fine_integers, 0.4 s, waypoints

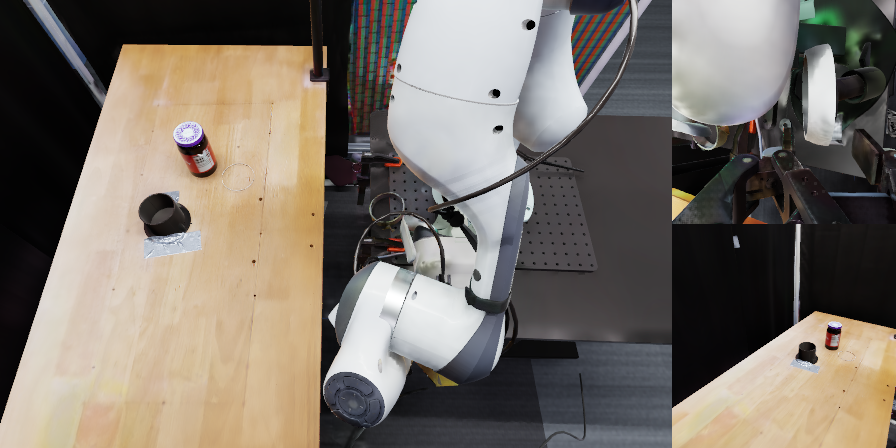R 134 305 120, -29 -55 -78, -10 83 -55, 43. Camera 248 536 884, 3 -45 -89, -100 -8 0
13444,30499,11982,91,-27044,8394,4350

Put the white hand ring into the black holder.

13242,28712,9619,548,-27192,8524,4389
